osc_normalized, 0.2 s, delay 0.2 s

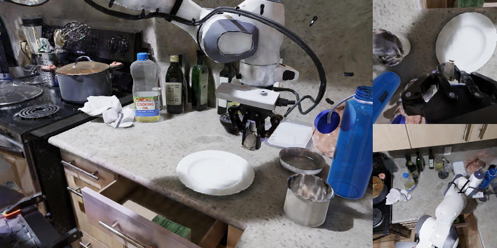R 605 -365 283, 6 1 -100, -10 99 0, 34. Camera 14 -646 624, 69 59 -42, 65 -76 0

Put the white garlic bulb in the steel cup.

[-0.007, -0.166, 0.027, 0.005, -0.049, -0.086, 1.00]
